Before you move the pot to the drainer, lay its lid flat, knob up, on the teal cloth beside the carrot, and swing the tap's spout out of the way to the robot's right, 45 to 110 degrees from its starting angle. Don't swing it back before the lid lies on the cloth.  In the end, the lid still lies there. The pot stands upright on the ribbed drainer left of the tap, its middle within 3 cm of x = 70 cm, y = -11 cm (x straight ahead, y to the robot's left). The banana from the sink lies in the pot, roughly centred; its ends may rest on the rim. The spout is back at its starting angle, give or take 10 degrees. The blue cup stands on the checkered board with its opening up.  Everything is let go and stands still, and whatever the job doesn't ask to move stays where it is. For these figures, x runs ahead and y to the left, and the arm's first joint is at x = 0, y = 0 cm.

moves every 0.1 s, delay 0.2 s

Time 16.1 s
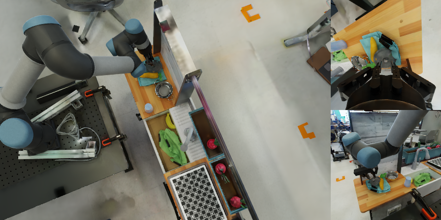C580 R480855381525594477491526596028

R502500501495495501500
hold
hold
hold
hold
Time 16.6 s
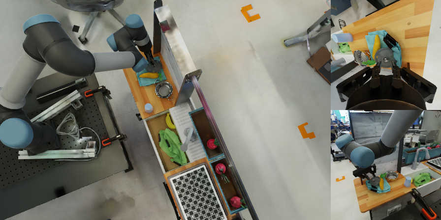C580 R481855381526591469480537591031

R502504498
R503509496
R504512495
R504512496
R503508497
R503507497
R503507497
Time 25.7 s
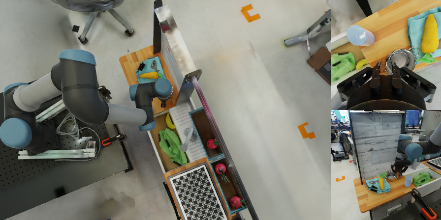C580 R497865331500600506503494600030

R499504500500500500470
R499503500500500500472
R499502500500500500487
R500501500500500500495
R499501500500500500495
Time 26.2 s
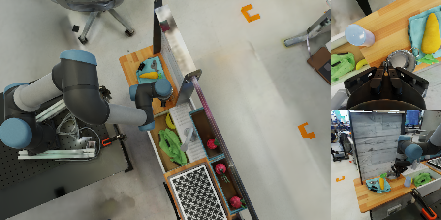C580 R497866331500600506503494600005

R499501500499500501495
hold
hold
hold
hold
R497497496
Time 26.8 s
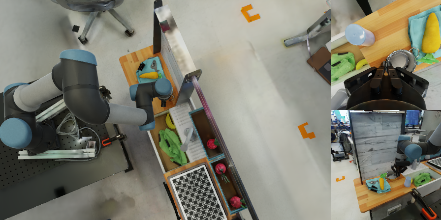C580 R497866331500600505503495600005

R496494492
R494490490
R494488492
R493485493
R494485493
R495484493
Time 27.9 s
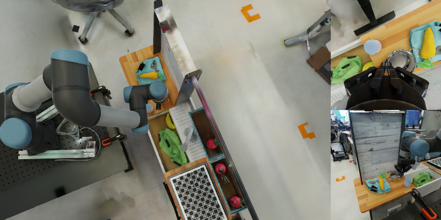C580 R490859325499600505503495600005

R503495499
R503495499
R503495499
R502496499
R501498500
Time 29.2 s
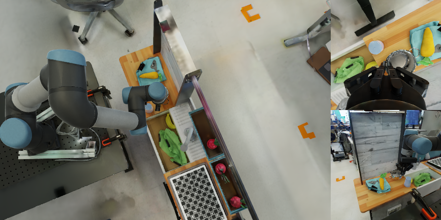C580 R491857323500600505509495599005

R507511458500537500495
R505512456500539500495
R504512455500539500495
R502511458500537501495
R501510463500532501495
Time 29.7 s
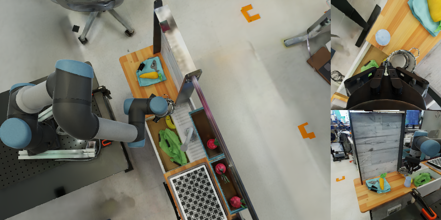C580 R495860303504600504563495577005

R499509472500525501495
R498508482500516500495
R498506492500508500495
R498505498
R498504500
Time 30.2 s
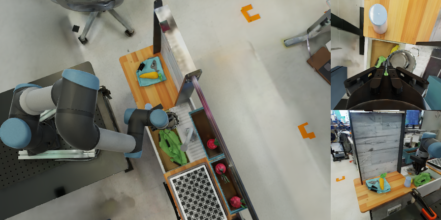C580 R496862292505600502586495551005

R498504500
R498504500
R498503500
hold
hold
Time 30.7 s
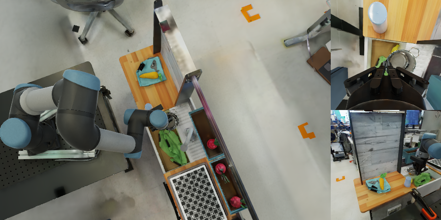C580 R496862292505600502587495550005

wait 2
R505501502
R510501504
R514501505
R515501506
R515501506
R515501507
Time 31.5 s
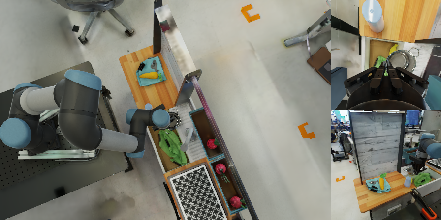C580 R499863293505600502587495549005

R514501506
R515501507
R515501506
R515501507
R515501507
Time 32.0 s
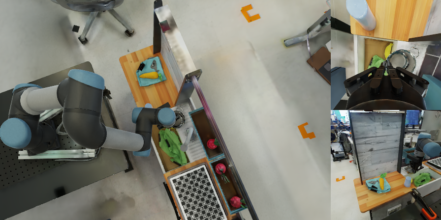C580 R506864295505600502587495549005

R515501507
R514501506
R513502506
R509503505
R506504504
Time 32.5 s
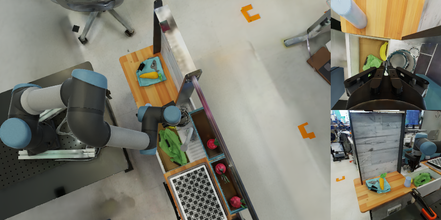C580 R512865297505600502587495549005

R503503503
R502501502
R501499502500499500523
R501499502500499500523
R501499502500499500523
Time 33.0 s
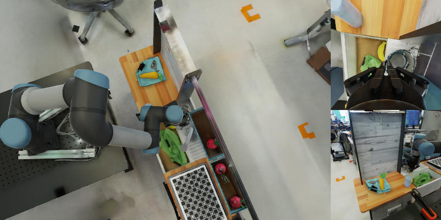C580 R513866298505600502587495549005

R501498502500500500511
R501493501
R501488501
R499484501503499502509
R497484501506499505509
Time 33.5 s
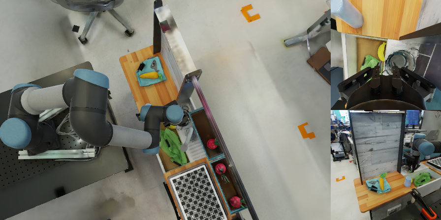C580 R513865298504600502587495550028

R493484502511498509526
R492484502513498511518
R491484503515498513534
R492484502515498513523
R496488501510499508518
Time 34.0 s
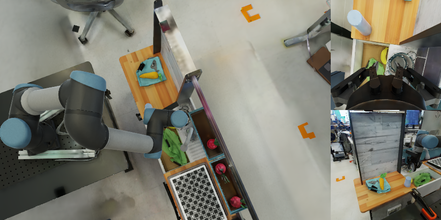C580 R509859299489598518586500551054

R500493499504499502507
R502497499
R502497499
R501497500
R502497500
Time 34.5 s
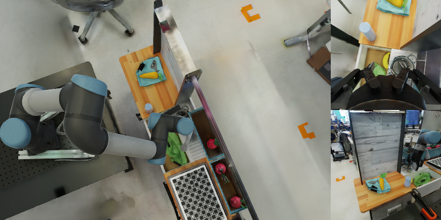C580 R508857300482595525585502553072

R501497500
hold
hold
hold
hold
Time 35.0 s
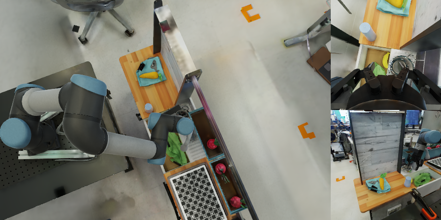C580 R508856300482595525585502553072

R494503501503500502500
R478509503511501508500
R457514506522502515500
R442513510532505519500
R439506513538509519500
R447497514539514518500
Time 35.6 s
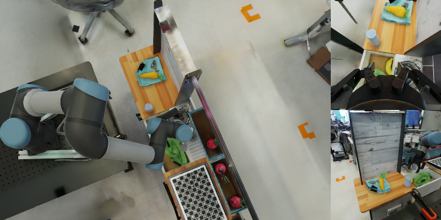C580 R499859301472587542585502552072

R460491512536517515500
R475489508529517511500
R486492504519513507500
R494498501508506503500
R496502501
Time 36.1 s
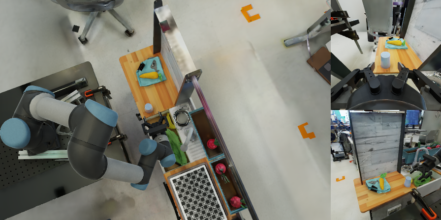C580 R481855306471545585595499532072

R497503501
R497502501
R498502500
R498502500
R499502500
R499501500
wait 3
R499503504505500502500
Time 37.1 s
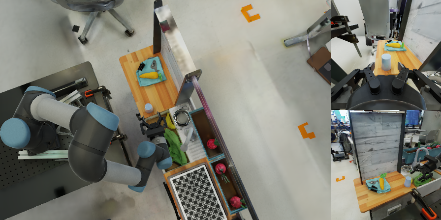C580 R480855306473541587596500529072

R498506508510500503500
R497508511513500504500
R497508511513500504500
R498507511512500503500
R498508512511500503500
R498508512509500502500
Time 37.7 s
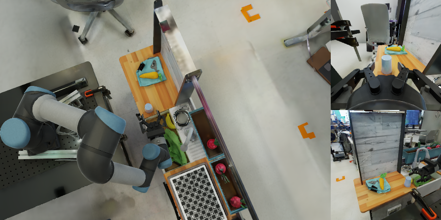C580 R478858310471526592596501530072

R497509512508500502500
R498507511507500501500
R498507510506500501500
R499505508504500501500
R499505506503500501500
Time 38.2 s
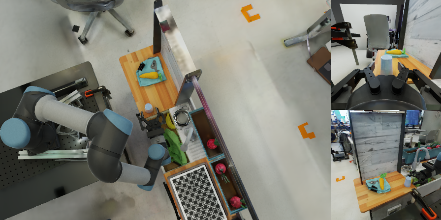C580 R477861314471512595596500529072

R500502504
R501501502
R501500501500500500460
R501500501500500500460
R501500501500500499460
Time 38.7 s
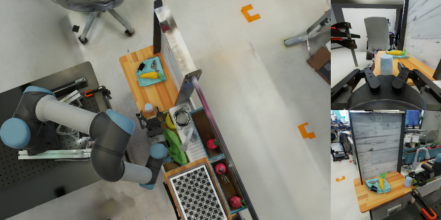C580 R476862316471508595596501529072

R501500501500500499460
R500500501500500500460
R500500500500500500461
R500500500500500500461
R500500500500500500461
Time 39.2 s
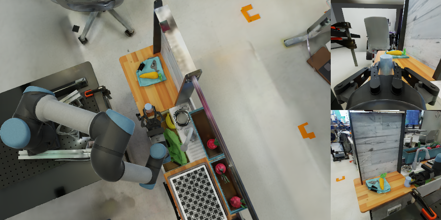C580 R476862316471508595596500530040

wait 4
R500495500
R500489500
R500484500498501507490
R501483500496502515490
R501483500494502520490
R501482499494502520490
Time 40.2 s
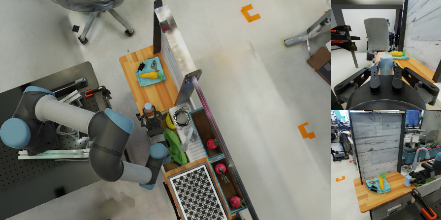C580 R476859317471508595596505529040

R501482499494501520490
R501482499494502520490
R501482499494502520490
R501482499494502520490
R501488499490502534490
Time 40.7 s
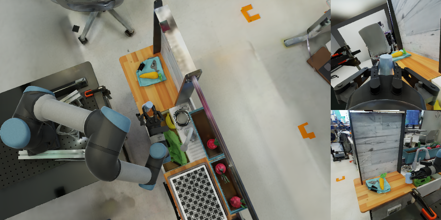C580 R476852317471507595589538524040

R501493499486503547490
R500497499482504558490
R501497499482505557490
R501498500482505557490
R501497500483505557490
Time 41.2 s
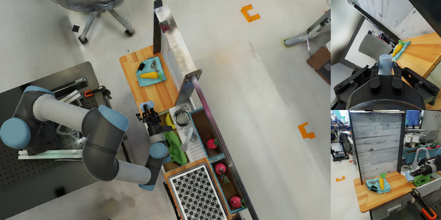C580 R476849317471507595547588508040

R501497499483505558490
R501497499483505558490
R501498499489503536490
R501498499495501515490
R501498499
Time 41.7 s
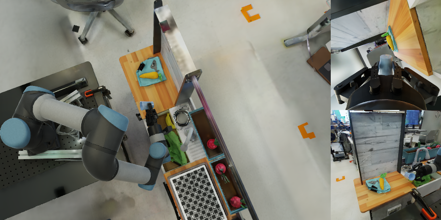C580 R476849317471508595461590481040

R501498499
R501498499
R501498499
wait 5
R509499490500506503490
R532499464500522511490
R558498425502541522490
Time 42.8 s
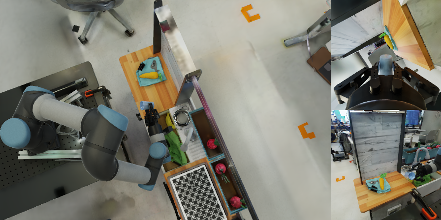C580 R477849316471508595455587479040

R573498387506555530490
R568499363511558532490
R550502365514552528490
R527503400512536519490
R510504452506517509490
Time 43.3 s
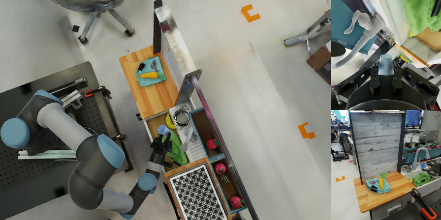C580 R503847275537502593428564527040

R501504489502505503490
R499503501
R499502501
R499502501
R499502501
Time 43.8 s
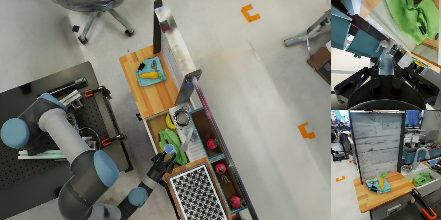C580 R508848256557501582430553548040

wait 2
R503501496502502502490
R512500483505508505490
R524499464509517509490
R532499444514525513490
R535498428518530514490
R532498418521533513490
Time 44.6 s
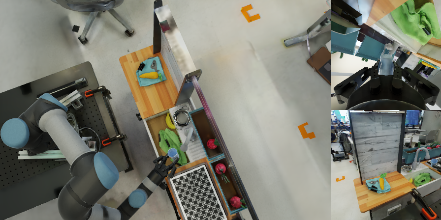C580 R513848248568500574434544561040

R525497415522532511490
R517498421521529508490
R510498434518523505490
R504499457512515503490
R501500480506507501490
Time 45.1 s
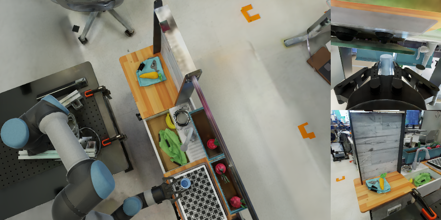C580 R525846214594497534467509594040

R500500494
hold
hold
hold
R500506500
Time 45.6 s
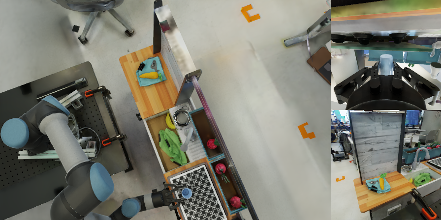C580 R526846206597497524476501597040

R500512500
R500515500
R500514499
R500511499
R501509499
R501505500
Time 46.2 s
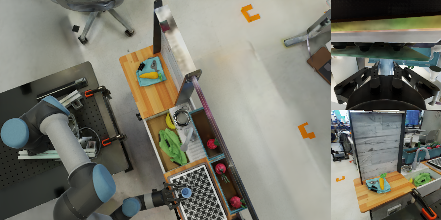C580 R526851206597497524476501597040

R501502500
R500500500499500500526
R500499500500500500526
R500499500500500500526
R501499500500500500520
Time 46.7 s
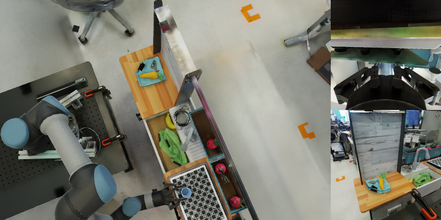C580 R526853206597497524476501597043

R496495499499500500509
R493490498
R489487497
R490486497
R489486498501500500500
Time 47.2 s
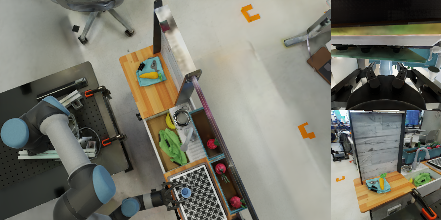C580 R524851205597497524476501597066

R489485498
R490485500507502506500
R491486502513503510500
R492486505518504514492
R492487506518504513492
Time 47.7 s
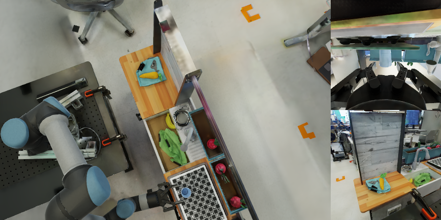C580 R519846205597500523477495597066

R492486506517504513489
R492487506517504513500
R492487507517504513493
R492487507517504513500
R492486507517504513493
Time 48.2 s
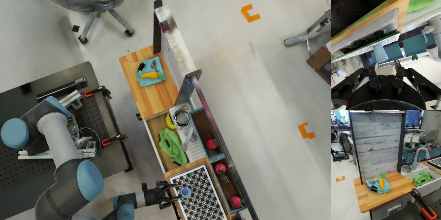C580 R516842208597515519488464593055

R492486507517504513500
R493486507518504513493
R493487507517504513500
R493486507517504513493
R493486507517504513500
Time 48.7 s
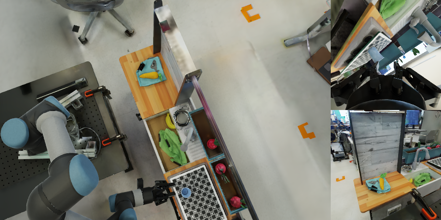C580 R512837211593531519504439579045

R493486507517504513493
R493486506517504513500
R496490504511503508500
R499494501505501503500
R501497500
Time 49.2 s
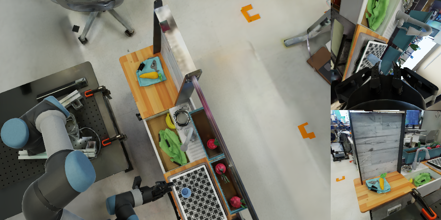C580 R508832214587544523523423560037

R501497500
R501498500
R501498500
hold
R502502506501500501500
R507512523503501505500
R513526547507502511500
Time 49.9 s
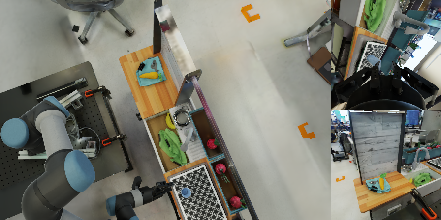C580 R508831214586545524524422558037

R516540572510503516500
R513551592512504521500
R507557605511505523500
R497560611510507525500
R487559610507508524500
